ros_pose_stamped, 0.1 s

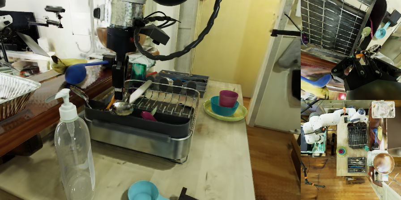R 673 222 202, 8 4 -100, -42 91 0, 31. Camera 420 618 407, 34 -83 -43, -92 -40 4
pose: {position: {x: 0.6731, y: 0.2215, z: 0.2020}, orientation: {x: -0.215, y: 0.976, z: 0.011, w: 0.043}}
gripper: {position: 0.0313}

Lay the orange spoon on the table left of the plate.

pose: {position: {x: 0.6689, y: 0.2109, z: 0.2118}, orientation: {x: -0.234, y: 0.971, z: 0.038, w: 0.037}}
gripper: {position: 0.0000}
